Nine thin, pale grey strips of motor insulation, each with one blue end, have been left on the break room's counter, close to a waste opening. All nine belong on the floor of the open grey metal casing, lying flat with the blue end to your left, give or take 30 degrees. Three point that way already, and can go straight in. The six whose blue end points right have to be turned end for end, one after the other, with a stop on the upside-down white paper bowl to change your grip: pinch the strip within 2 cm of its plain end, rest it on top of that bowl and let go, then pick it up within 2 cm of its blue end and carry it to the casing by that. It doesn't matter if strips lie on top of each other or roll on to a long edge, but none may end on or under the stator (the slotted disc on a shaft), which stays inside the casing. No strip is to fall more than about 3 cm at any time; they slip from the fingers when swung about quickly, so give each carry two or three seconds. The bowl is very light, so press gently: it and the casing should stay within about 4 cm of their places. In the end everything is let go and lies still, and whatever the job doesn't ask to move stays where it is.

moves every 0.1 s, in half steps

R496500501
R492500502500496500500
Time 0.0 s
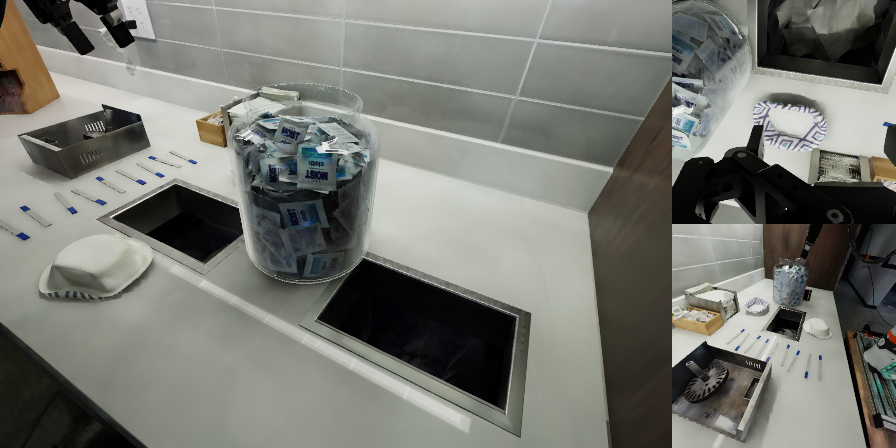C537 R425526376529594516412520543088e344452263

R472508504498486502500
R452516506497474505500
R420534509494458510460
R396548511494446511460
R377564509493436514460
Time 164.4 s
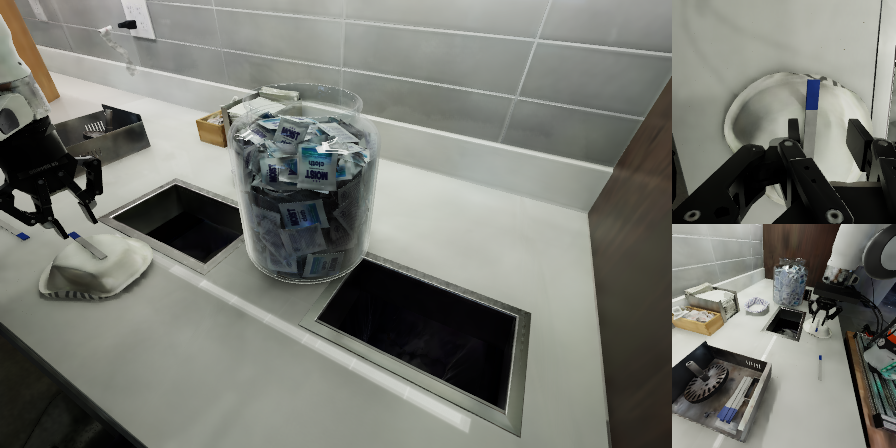C537 R399584354502600501555498584040e342450274

R455484520499506504500
R472484510499506504500
R479484505499508504500
R482484504497506505500
R482484504497506505500
R482484504497506503500
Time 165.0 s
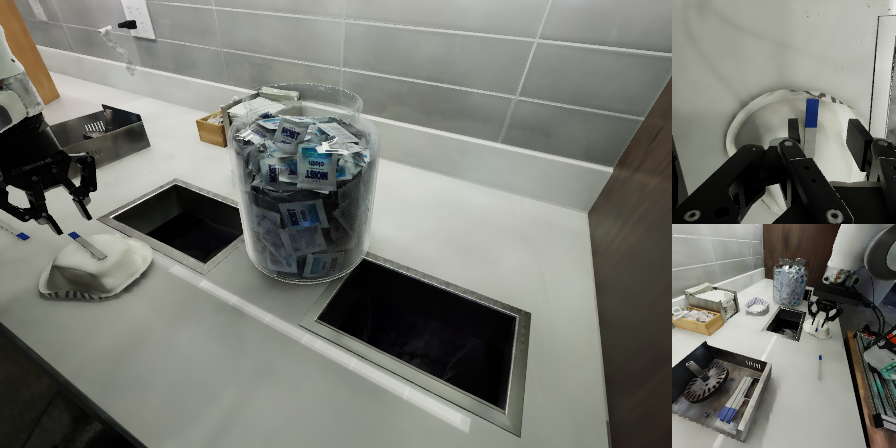C537 R397584355501600501555499583040e341450274

R482484502498506502500
R484486503
R488490501
R494494499
hold
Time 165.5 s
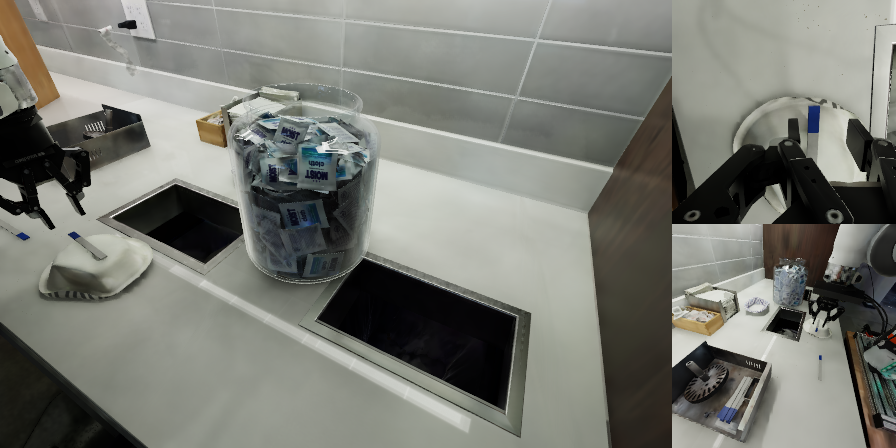C537 R395582356500600500557499582040e340451272

hold
R502504498
R502504498
R502504498
R502504498
R502504498
R502504498
R502504498
R502504498
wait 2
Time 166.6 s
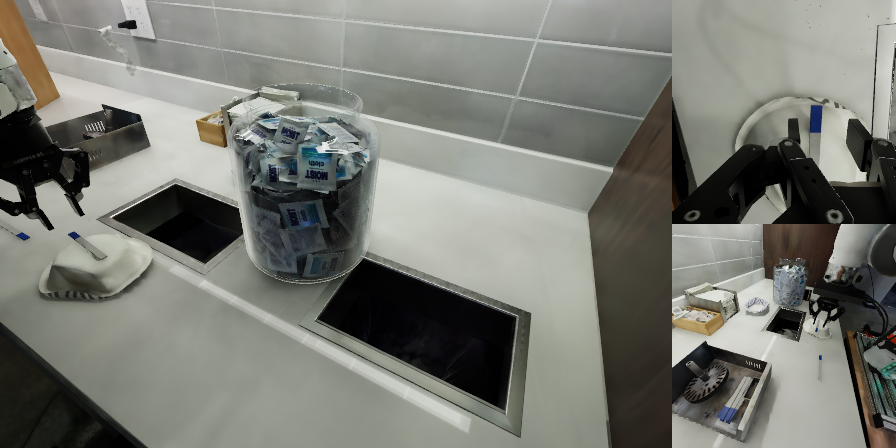C537 R394582355500600500557500582040e340451272

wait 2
R502504502
R502508502
R500524502500498500500
R500538502
R503544503
R501544504
R501532506
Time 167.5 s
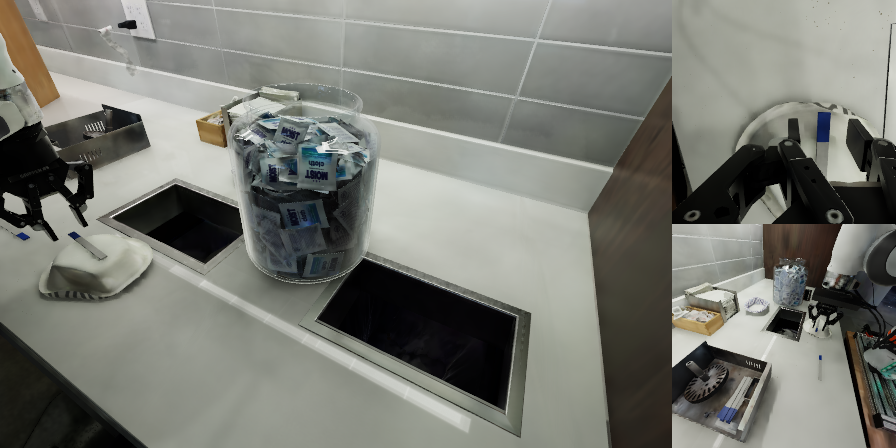C537 R394587355499600500557500582040e343450276

R501524506
R504514507
R503508505
R505504505
R505502505
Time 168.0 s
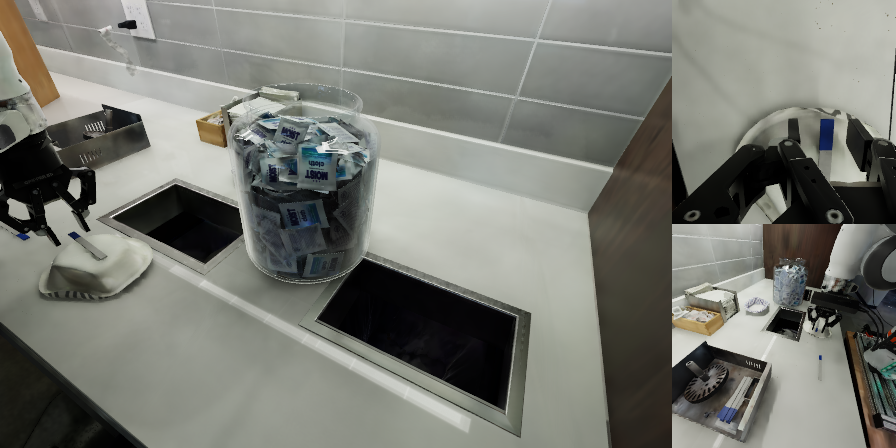C537 R394589355499600500557501582040e345450278

R505502505
R505502505
R503502503500498498460
R502504502500498500460
R502502502500498500462
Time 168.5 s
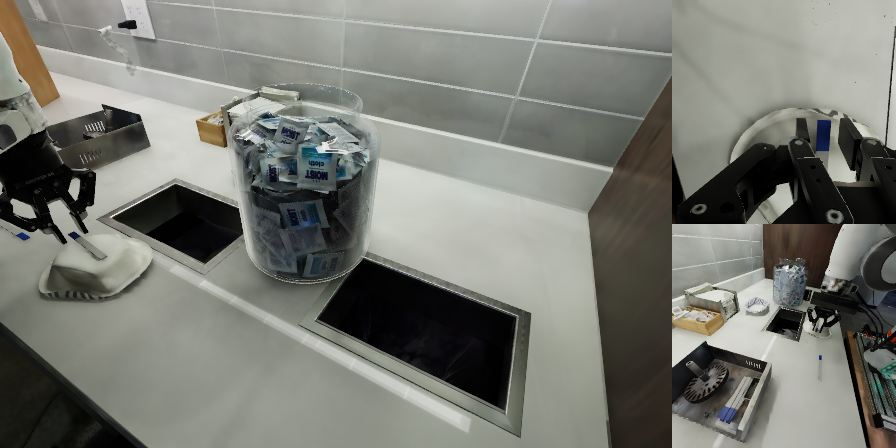C537 R394590355500600500557500582029e345450279

R502502502500498500472
R502498502500498500481
R502496500500498500490
R502476502500498500491
R500458502500498500491
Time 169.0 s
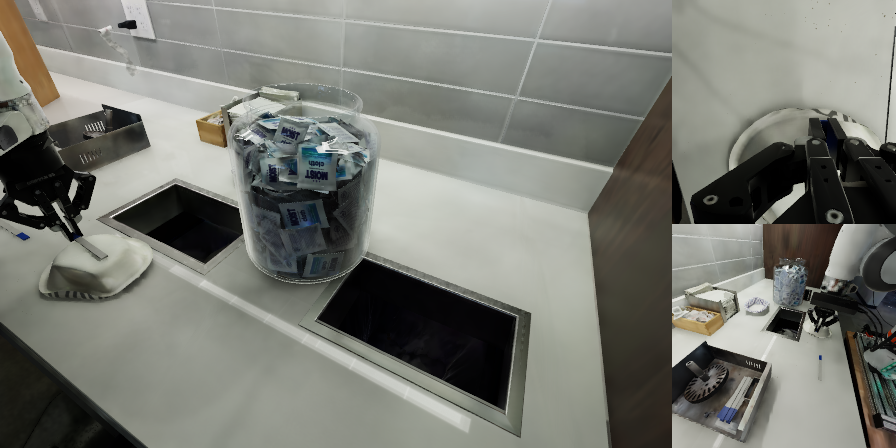C537 R394590356500600500556500583009e345450278

R494428511500500500491
R484402520
R463396547
R444402570
R417428598
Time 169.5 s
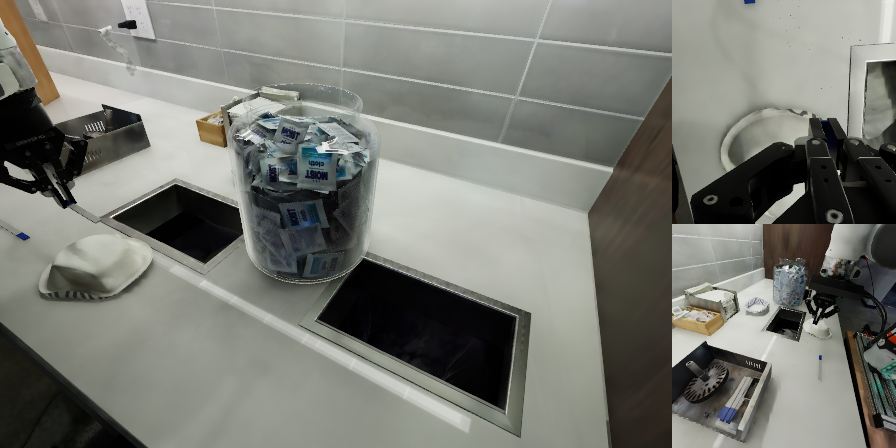C537 R392577364502600502555498583009e340451274

R400454616
R393474628495504507491
R393490636494504510491
R396496642492506510491
R401500645492506510491
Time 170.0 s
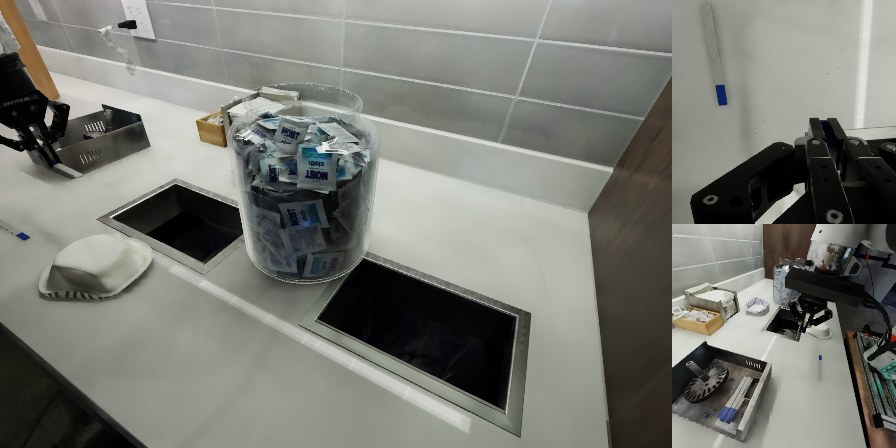C537 R374572387502600503554496584009e345450284

R405500646492506508491
R407500645491504506491
R409500645491506506491
R409498647491506506491
R409498647491506504491
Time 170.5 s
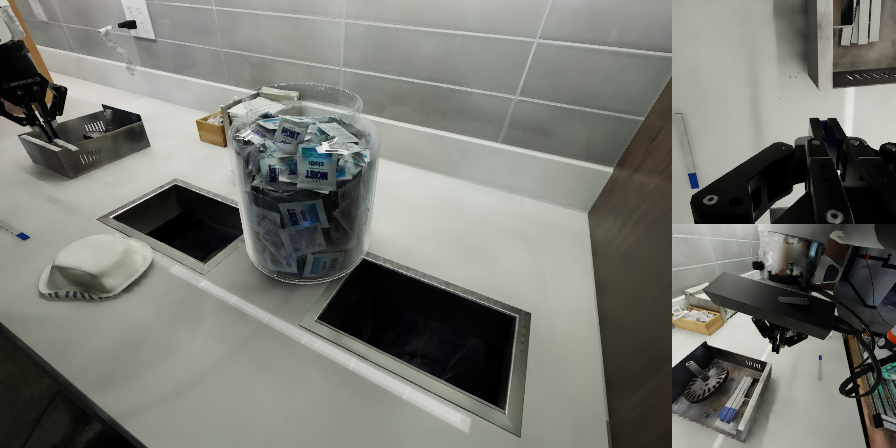C537 R356572413501600503554497584009e358452304

R409500647491506504491
R409500647490506502491
R411502644490506502491
R424502629492506500491
R437502616491506498491
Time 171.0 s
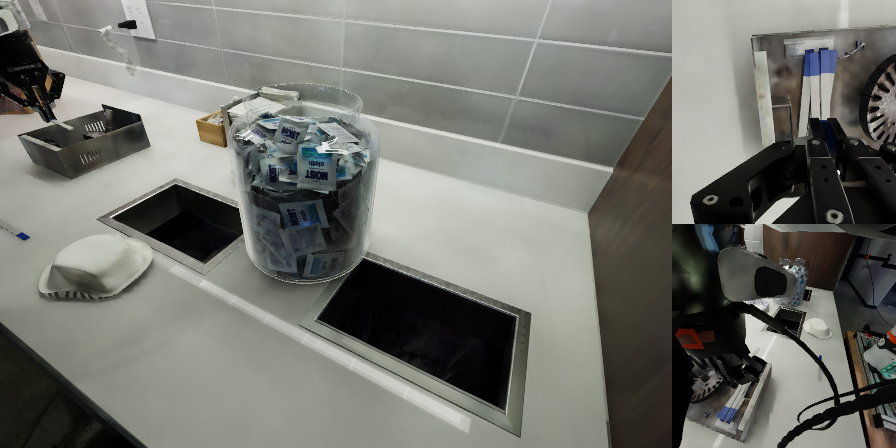C537 R339572437497600502555499584009e367463326

R459510585491506496491
R476514560493506495491
R491532535495504495491
R500548518494504493491
R504560509496504493491
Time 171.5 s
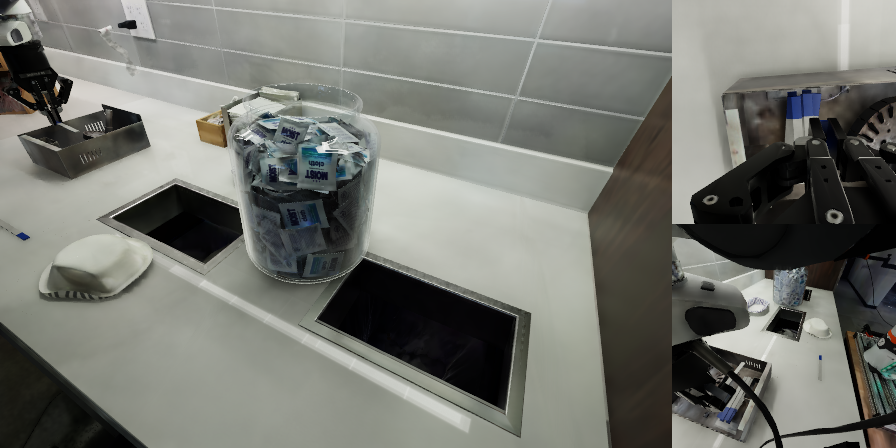C537 R335579446496600500555502583009e368472337

R502566508498504492491
R500552510501504494491
R500536510501504494491
R500514508501504494491
R502498508502502491491
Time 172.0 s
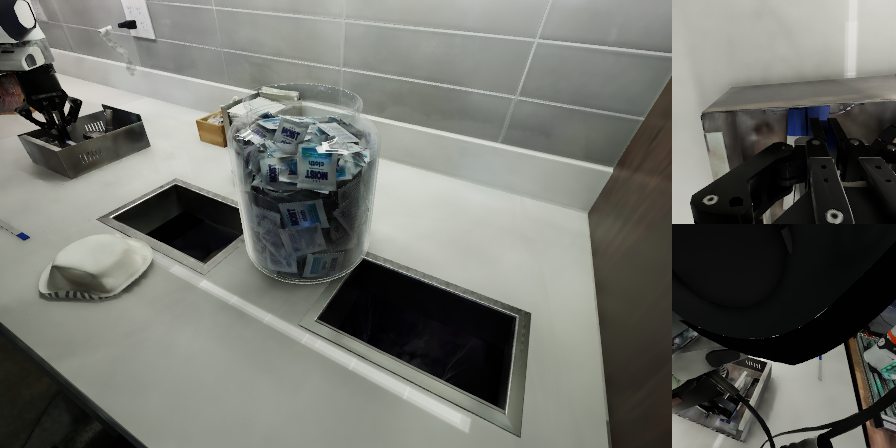C537 R335589446496600498555504583009e369476341

R502490510502502491491
R502488510502502491491
R502488510502504491491
R504488509502504491491
R501488506501502494491
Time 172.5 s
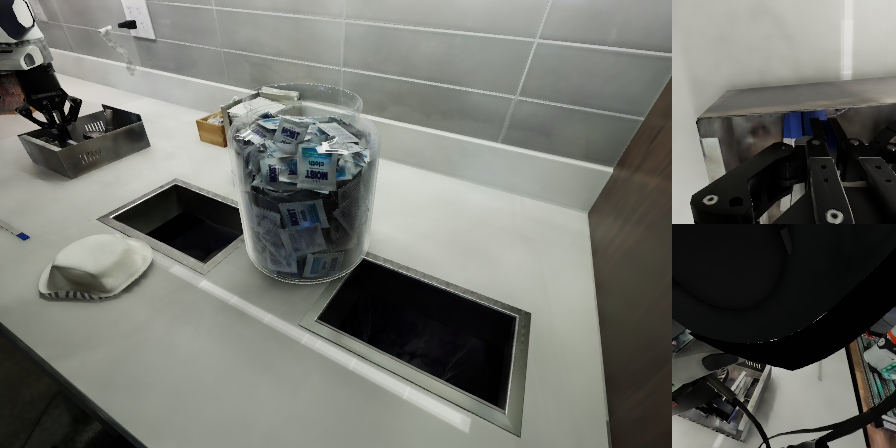C537 R334589447497600499556502583009e368476342

R502490502
R505492497
R507494494
R507496492
R504496491
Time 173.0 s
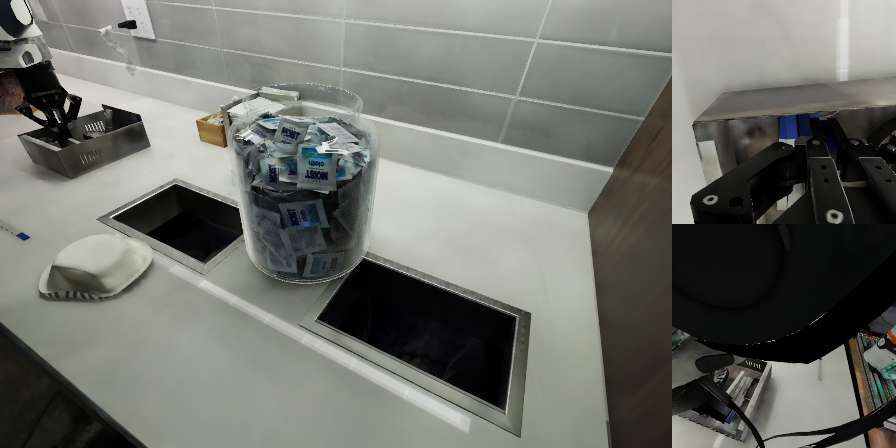C537 R335589448499600499556501583009e367476342

R503496493
R501496496
R499498496
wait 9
R500504498
R500506498
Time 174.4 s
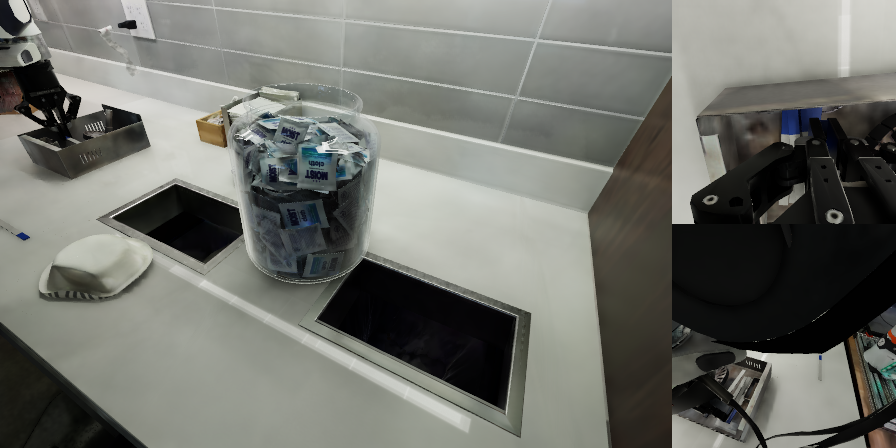C537 R335588447499600499556501583009e367476342

R500514500
R500520500
R501528504
R499532506
R498534511
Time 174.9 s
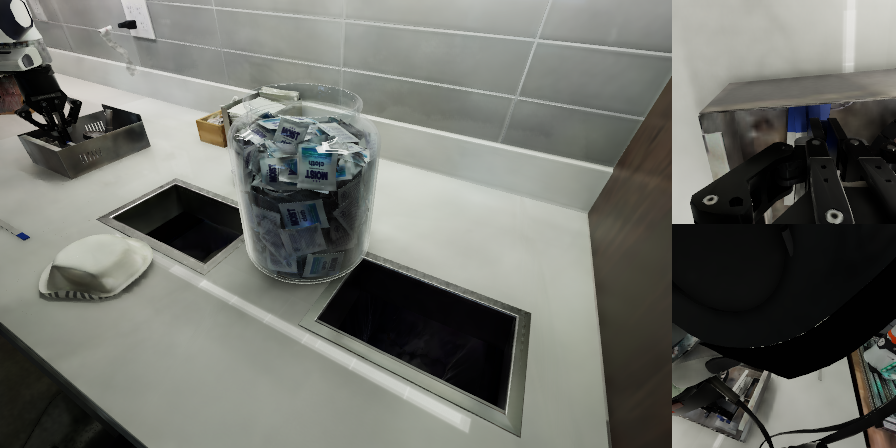C537 R335590445500600497556503583009e367476342

R495536515
R496530517506500501491
R496524519506500501491
R496518519506502501491
R496514519507502503491
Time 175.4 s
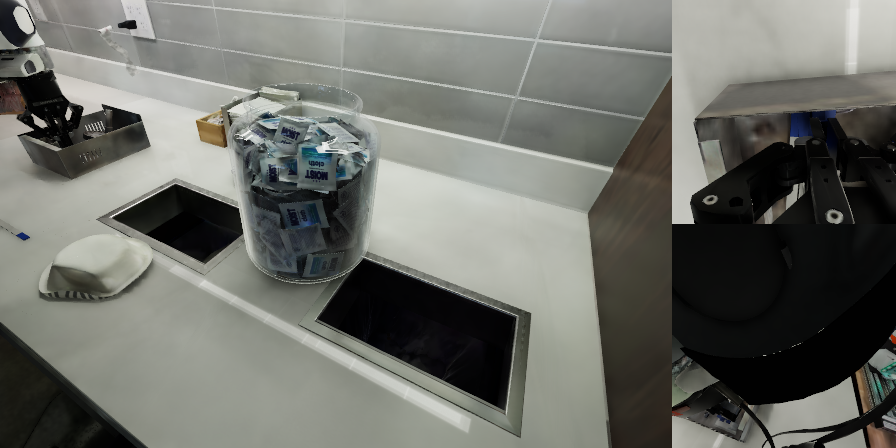C537 R335593444500600496556503583009e367477342

R496512519507502503491
R496512519507502503491
R497512515504500501514
R498510511502500500509
R497506507502500500509
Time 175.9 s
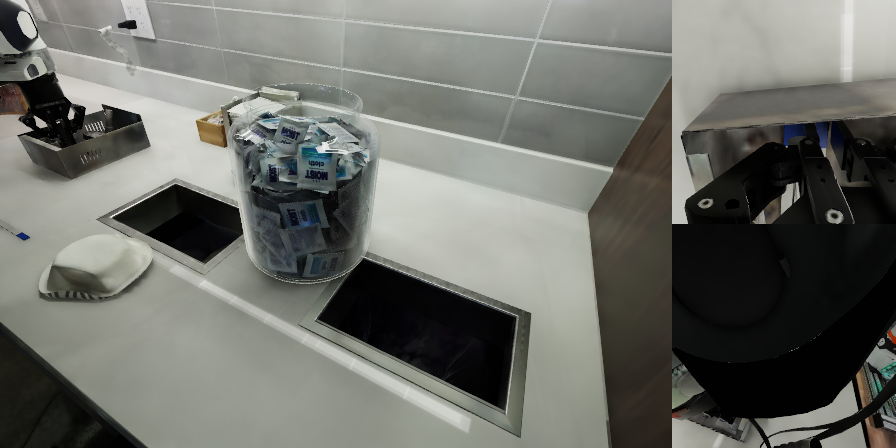C537 R335595446499600499556501583017e367478343

R497500507
R499474504
R501450504e484478483
R502400502e481460467
R501356496
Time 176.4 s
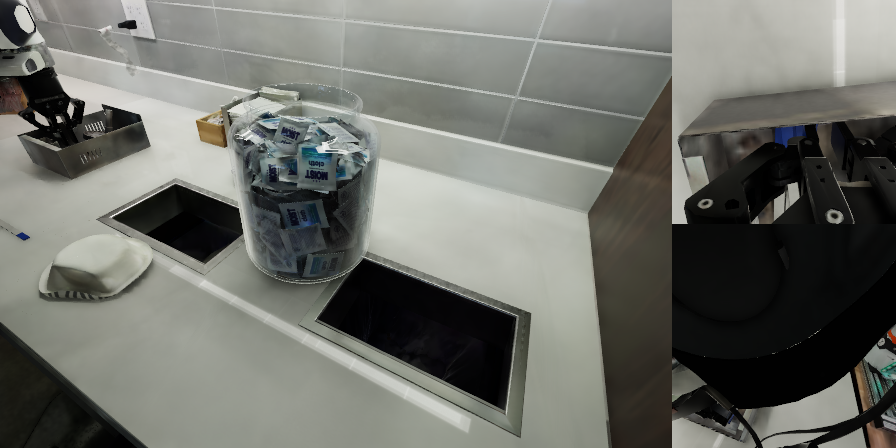C537 R335590449499600502557499582018e366476342

R501334485
R501330477494496501500
R499372459492496502500
R500416445491496504500
R506458407491490504500
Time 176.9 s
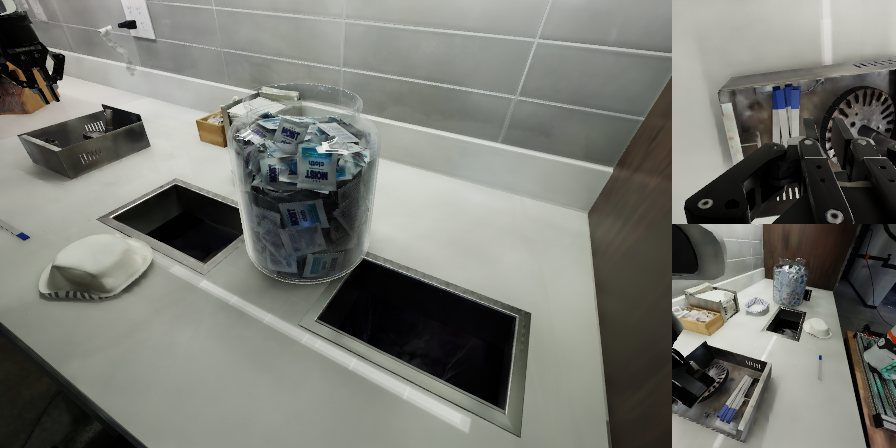C537 R335566448501600503558497581018e363467333

R513484374491484504500
R520494332492456502511
R526492308496430501511
R530490299498404498508
R531490332499418496500
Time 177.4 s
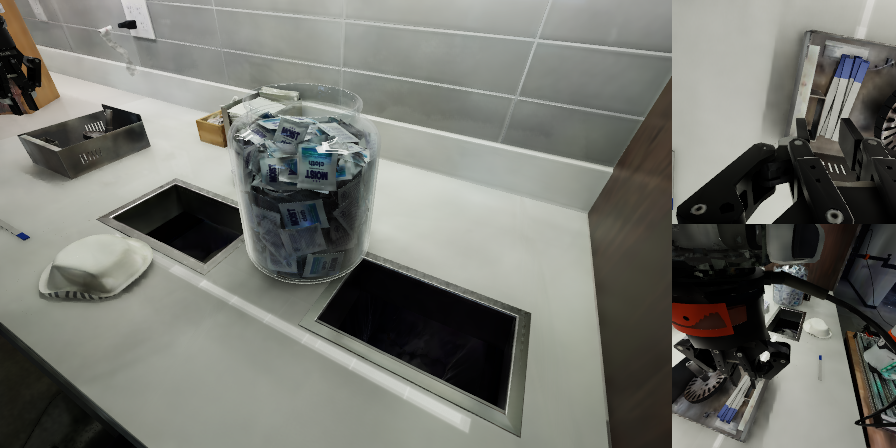C537 R337565426498600499527502596029e361457316

R532492337501410496500
R525496372502428498500
R525500363502414498500
R524500384502426498500
R527500371502412498500
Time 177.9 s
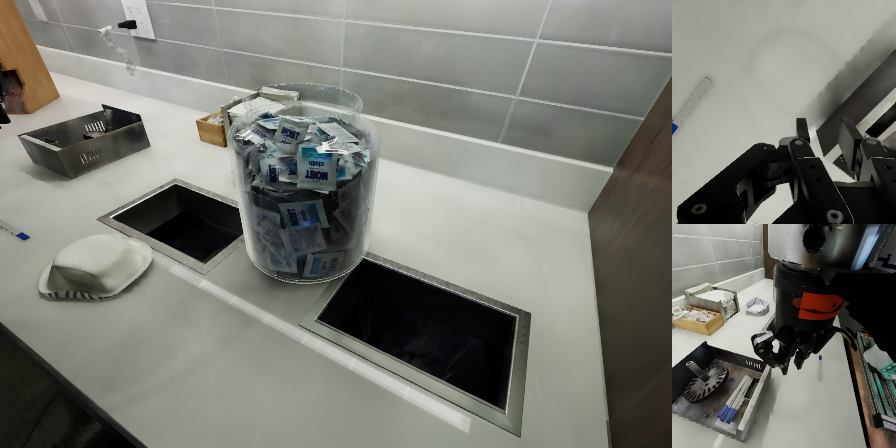C537 R339564405500600499476501597028e352450297

R525498390502428500500
R524498378502412500500
R519498400502428500500
R518498384502410502500
R514498405502428502500
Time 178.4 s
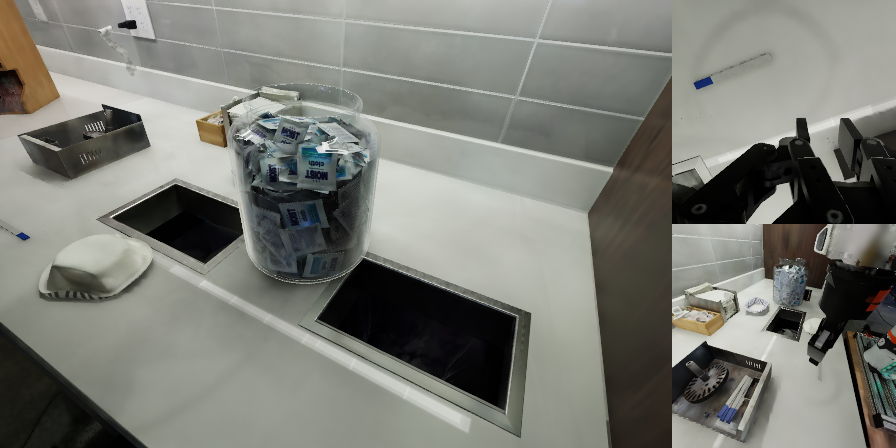C537 R343564389501600499432502573028e346449280

R514500403502406502500
R514500405502384502500
R509502420501362504500
R507504439501350504500
R506518460500346502500
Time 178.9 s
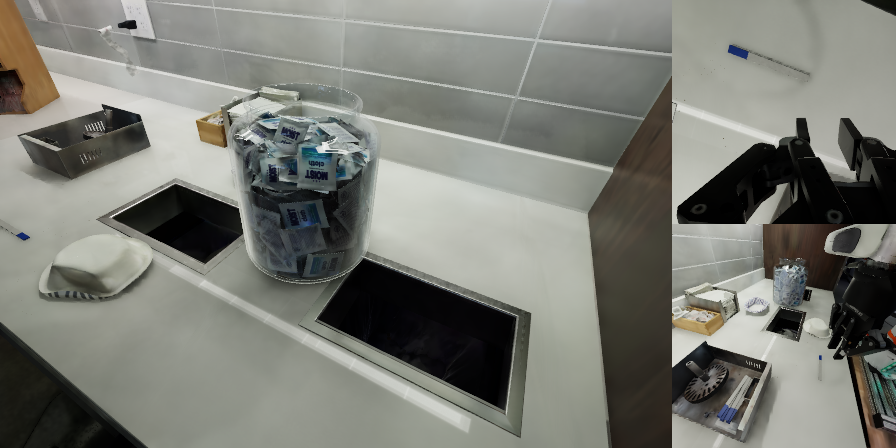C537 R344564377500600500400500505028e348450268

R507534474500344500500
R506566480500348498500
R505594485500352498500
R505608487498378498500
R504612489496404499500
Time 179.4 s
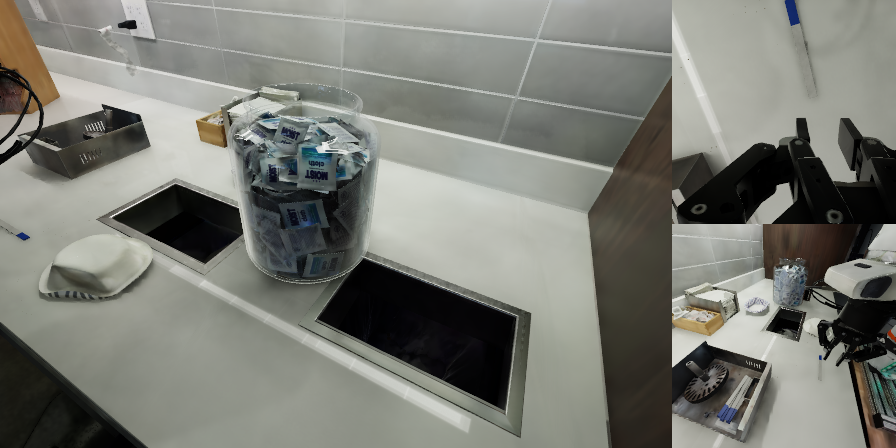C537 R344575375501600502433502426028e354449271

R505586493496438501500
R503560495496464501500
R505534495498480500500
R505518495498488500500
R505508495500492500500
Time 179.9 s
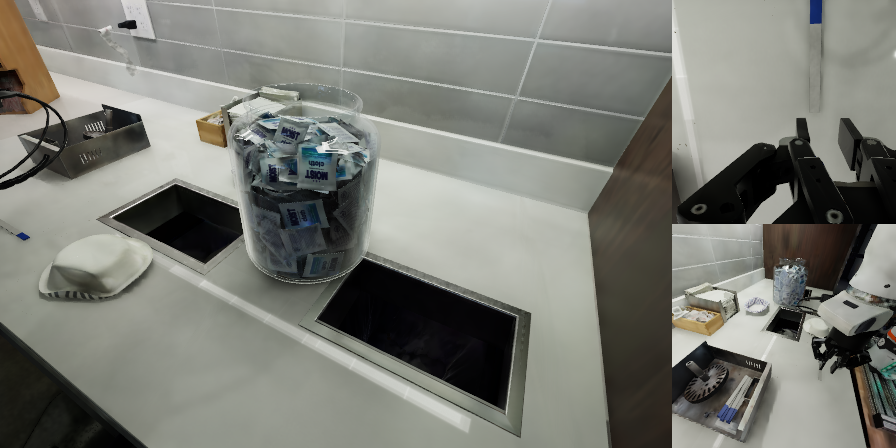C537 R344584375500600500448500414028e355449280

R505506495500494500500
R505506495500494498500
R505506493498494498500
R505506493
R503506493
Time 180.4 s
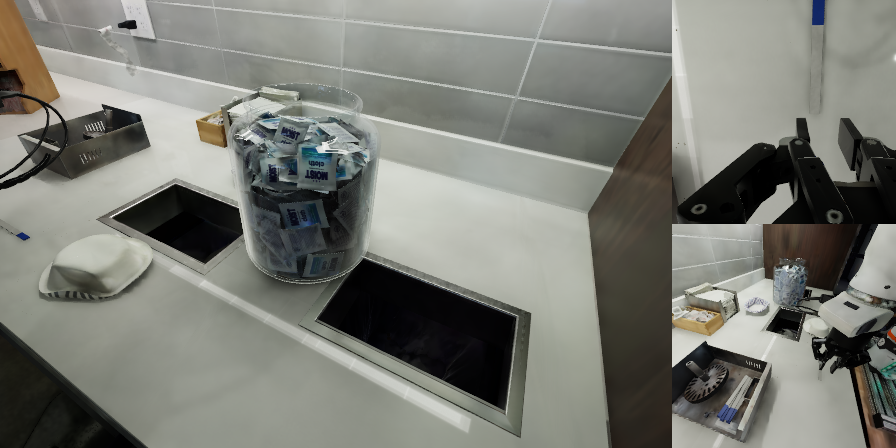C537 R345584375500600500450500413028e355449280

R503504495
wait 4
R502504500
R502508500
R502528500500498500500
R500546500
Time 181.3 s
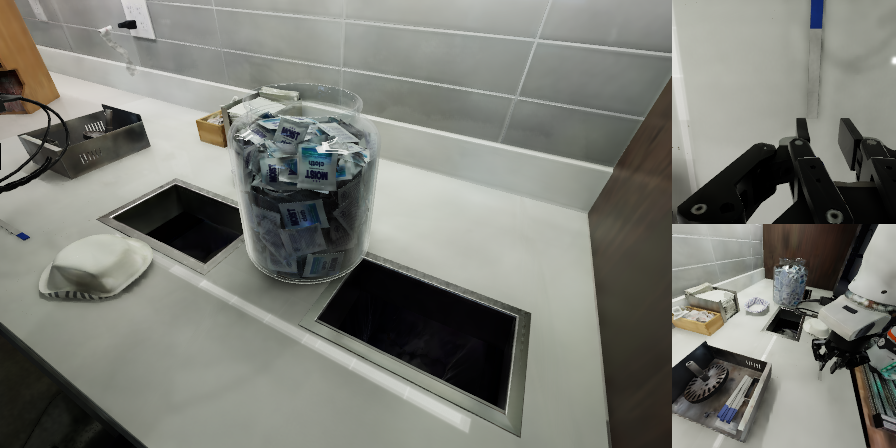C537 R345586374501600499451500413028e355449282

R500560500
R500568502
R500556502
R501542504
R501526506
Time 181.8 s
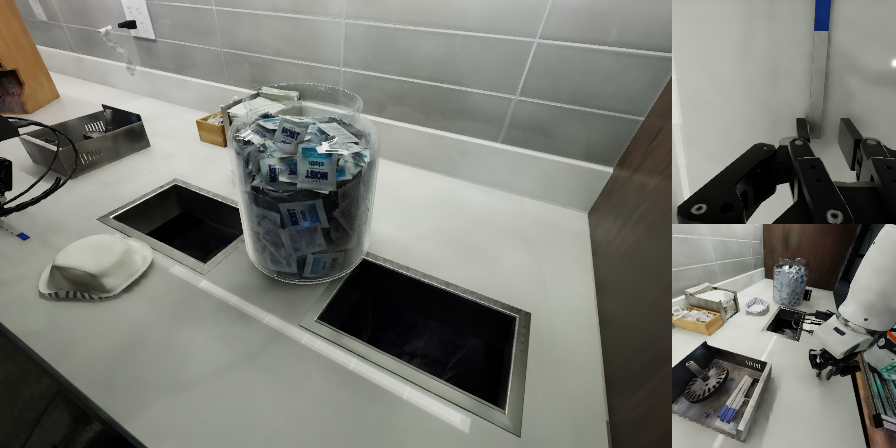C537 R345596373500600499452499412028e355449291

R501516506
R502510508
R502508508
R501506506
R501504506
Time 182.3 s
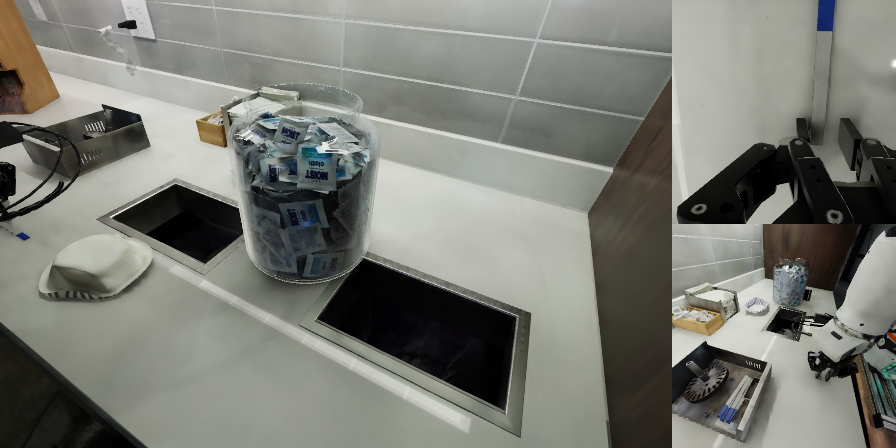C537 R345598373500600499453499412028e355449293

R501502506
R501502506
R501502506
R501502504
hold
hold
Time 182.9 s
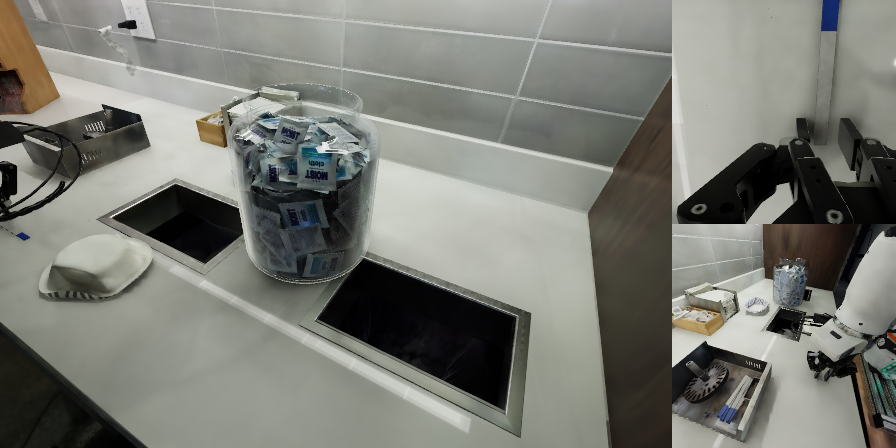C537 R345598374500600500452500412028e355450294

hold
R498502500500502500472
R498502500500502500472
R498502500500502500474
R498502498500500500484
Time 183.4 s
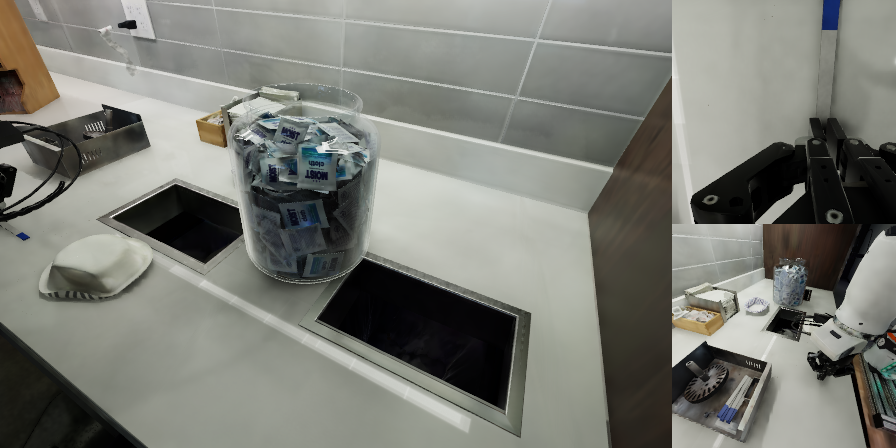C537 R345598374500600500451500413009e355449293

R498500498500500500491
R498498498500500500491
R498482498500500500491
R498466498
R500434500500506500491
R502402502500512500491
R508382508500534500491
R511374514500554502491
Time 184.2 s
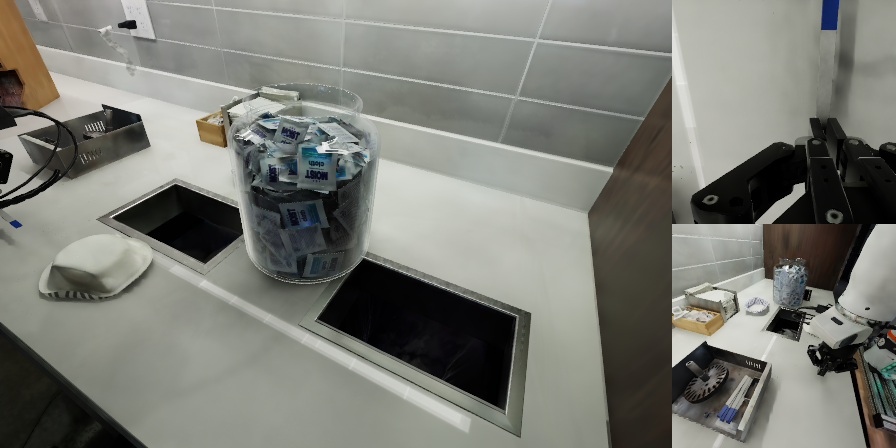C537 R346589376501600500443501418009e355449287

R516394519500582502491
R519418522498602502491
R525448521497616505491
R531466518497622505491
R551478499495624507491
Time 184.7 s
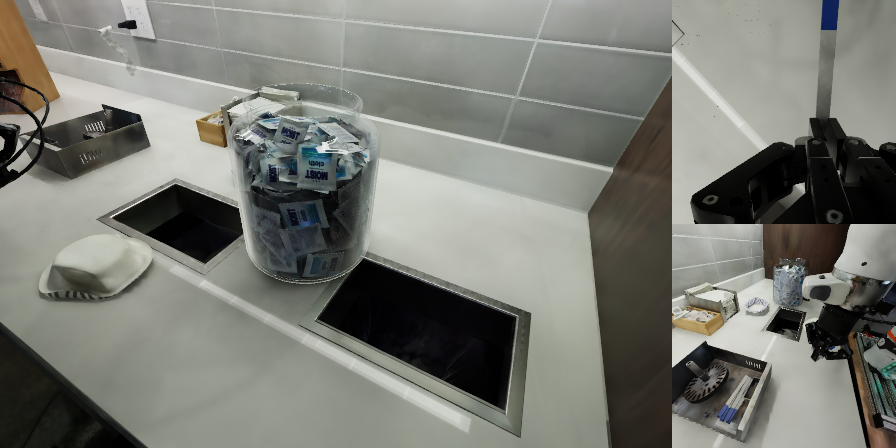C537 R353579382502600502404503471009e354449281

R566482482495626507491
R588484452495628507491
R603484426497628507491
R614482401499628504491
R616476386499628504491
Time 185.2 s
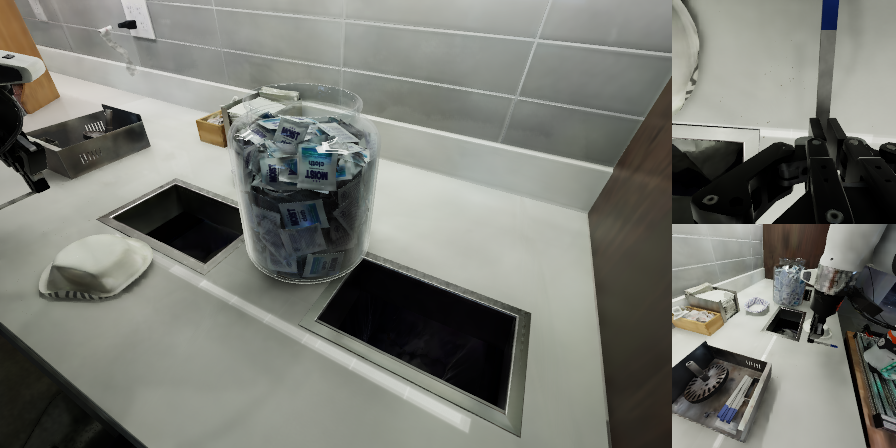C537 R374581375502600500414502551009e352449279

R617474380501628504491
R615472381501628504491
R614474383503626503491e433518435
R610478386503626503491e433516455
R600482396503626505491
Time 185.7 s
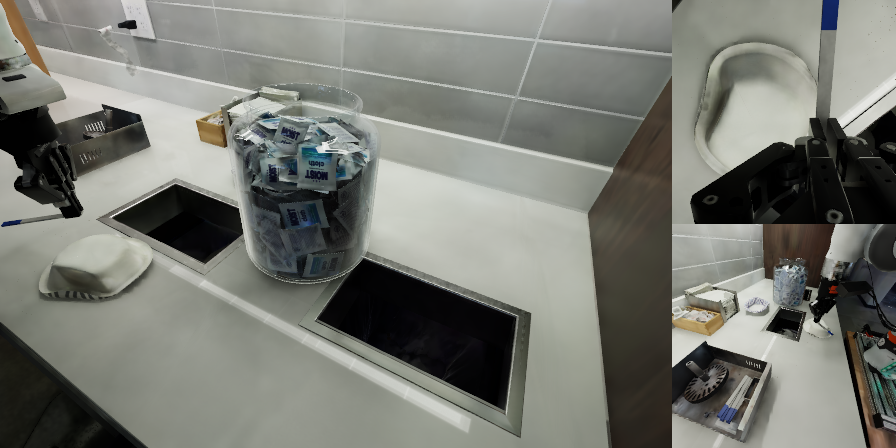C537 R401579355502600499480501598009e345450271

R586484407503626505491
R558498430503618505491
R534512450501608506491
R509528474501582506491
R494542491503562503491
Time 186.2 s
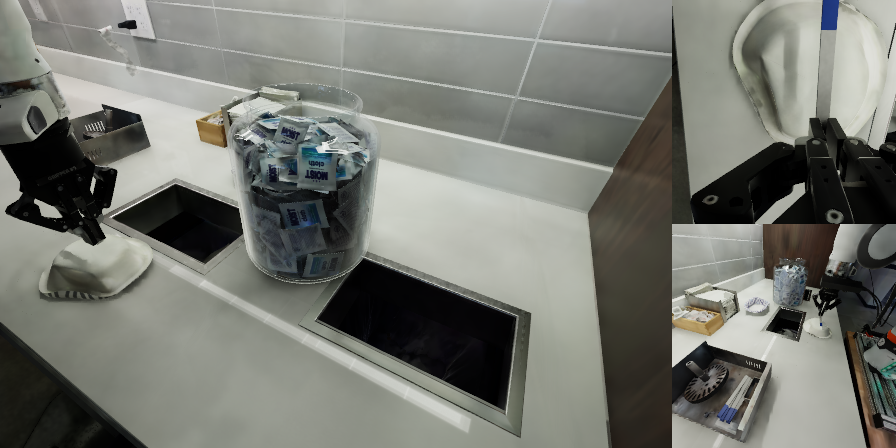C537 R414582343502600499546500589009e342450274

R488540501503538503491
R486534503503522503491
R489522505503510505491
R491512506503506505491
R491504506503504503491
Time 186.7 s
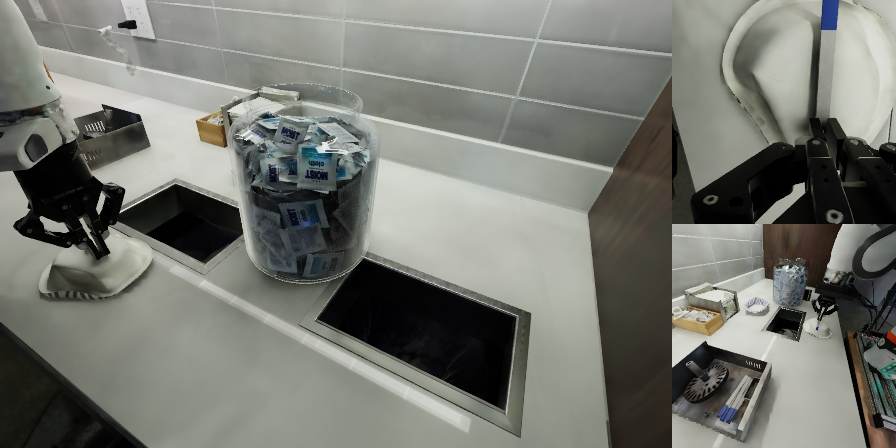C537 R413588343501600499556501583009e346449278

R491498506
R491496506
R491494506
R493494506
R493494504
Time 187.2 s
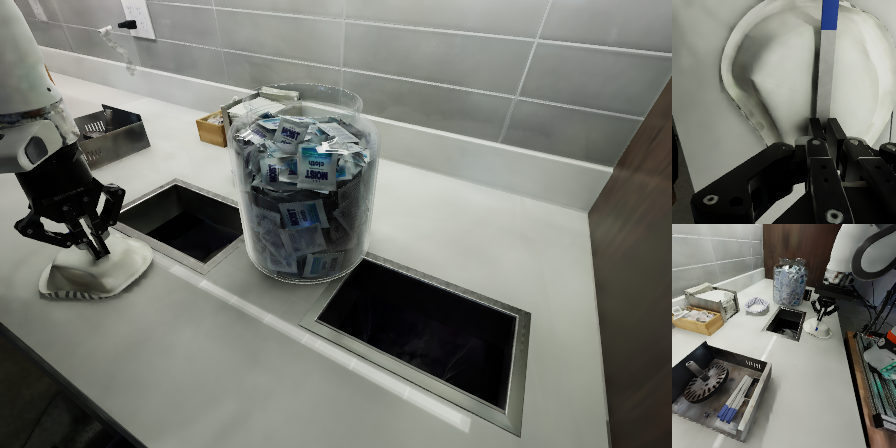C537 R413588343500600499558501582009e346449279

R495494503
R496494501
R498494500
R500494498
R500496498
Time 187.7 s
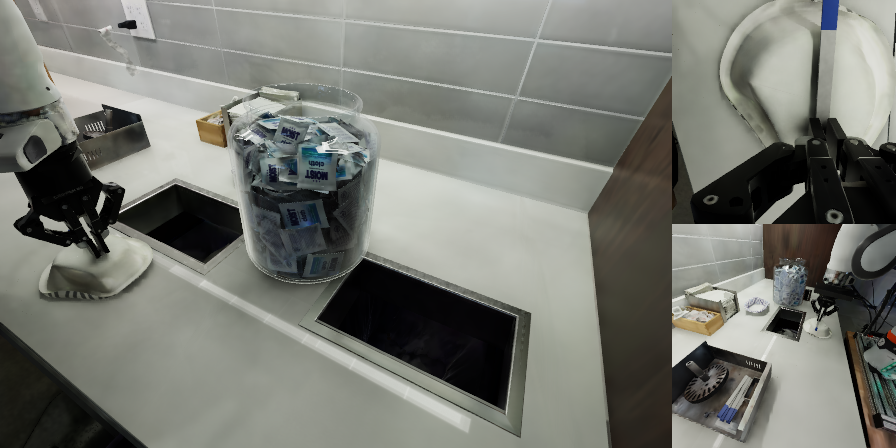C537 R412588344500600500558500582009e346449279

R498496498
R497498497
R497500497
R497500495
R497502495
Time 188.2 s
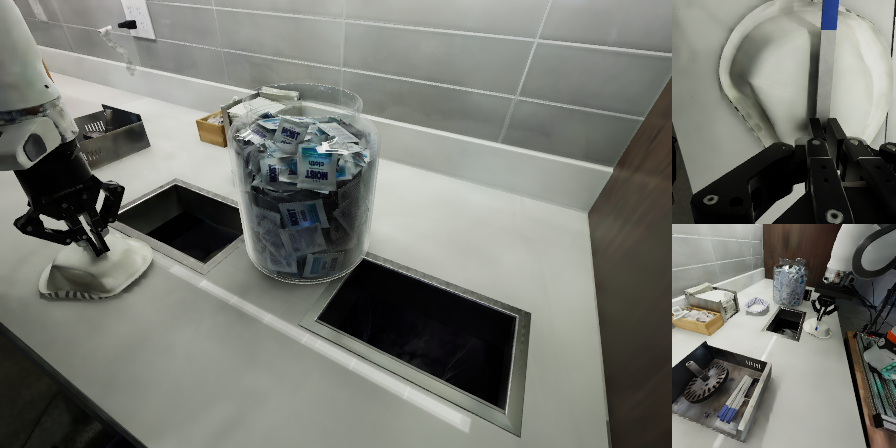C537 R412587344500600500557500582009e345449278

R497500497
hold
hold
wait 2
R500506500
R500510500
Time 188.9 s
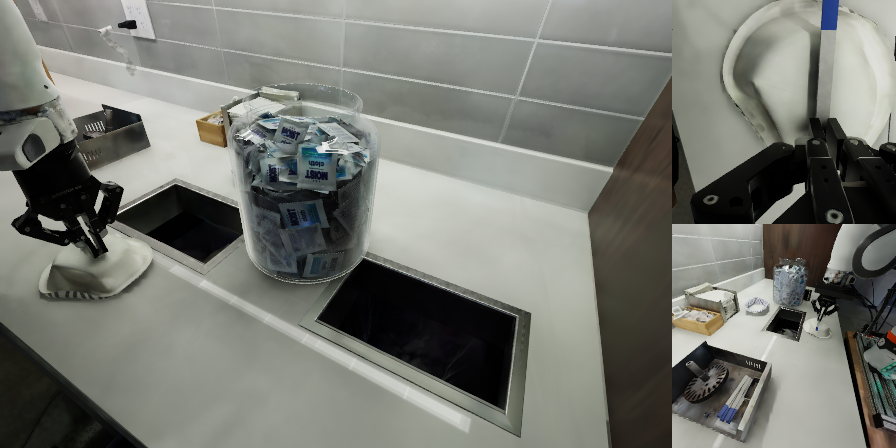C537 R412587343500600500557500582009e345449278

R500510500
R502508502
R503508503502500500532
R503506503502500500532
R505506503502500500531
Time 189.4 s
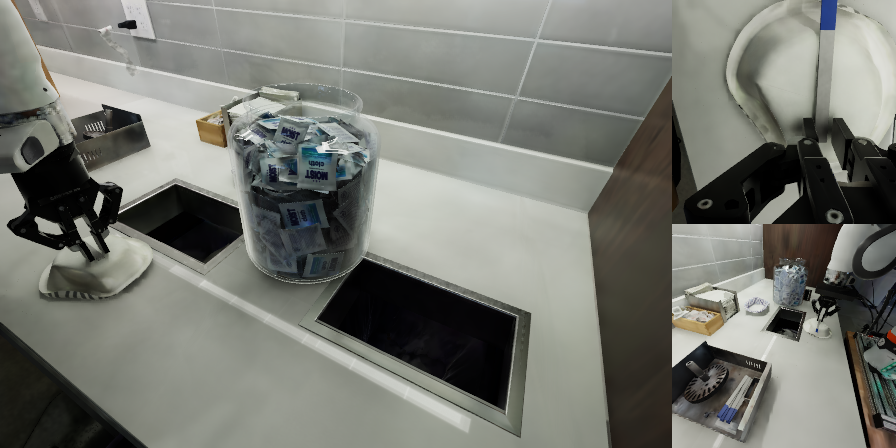C537 R411588343499600499557501582023e345449278

R505506505502500500522
R502496508502500500513
R498488509500500500505
R478474521
R460460533
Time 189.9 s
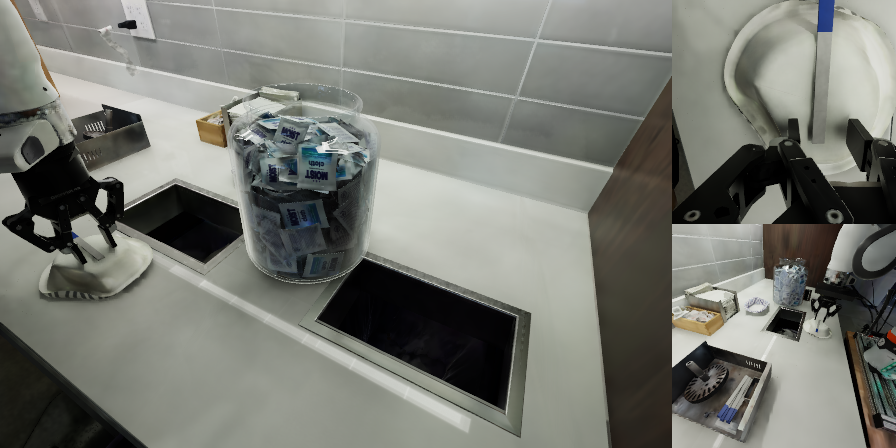C537 R411587344500600500557500582040e345450278

R435458549
R415460560
R412468556
R419478551
R442482533
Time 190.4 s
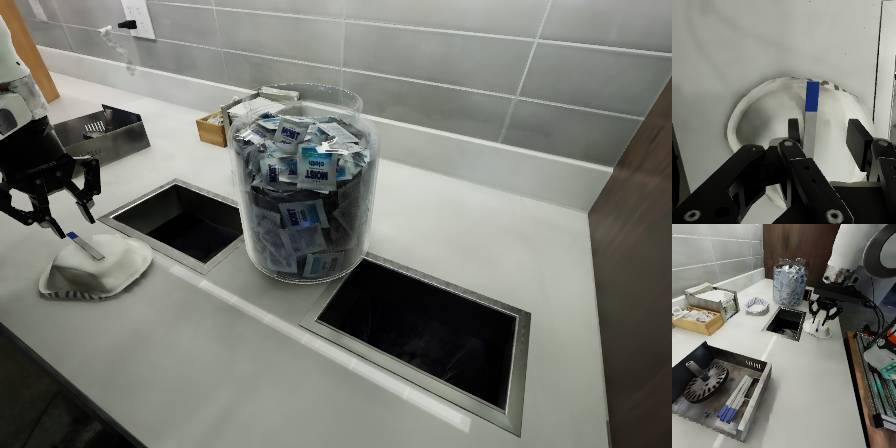C537 R398584354500600501555499583040e341450275

R462486521496506501500
R478486511496506501500
R485486505496506501500
R487486505
R486486503
